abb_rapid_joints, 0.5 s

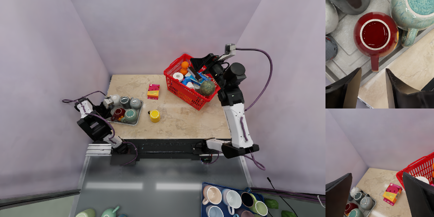R joints 12 70 96 -14 -15 26, 344 -167 557, 87 46 18, 49 -78 -40, 87. L joints 43 92 68 -66 38 91, 257 433 119, 40 -47 -79, -76 -65 0, 40. Camera -164 18 969, 48 0 -88, -1 -100 0
T_ROB_R: MoveAbsJ [12.5,70.4,96.0,-13.9,-14.6,26.4], vmax, fine, tool0;
T_ROB_R: g_MoveTo 86.8;
T_ROB_L: MoveAbsJ [42.6,92.3,67.7,-65.8,38.3,91.4], vmax, fine, tool0;
T_ROB_L: g_MoveTo 40.3;

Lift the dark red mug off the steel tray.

T_ROB_L: MoveAbsJ [42.0,95.6,61.5,-56.9,37.4,93.0], vmax, fine, tool0;
T_ROB_L: g_MoveTo 39.8;
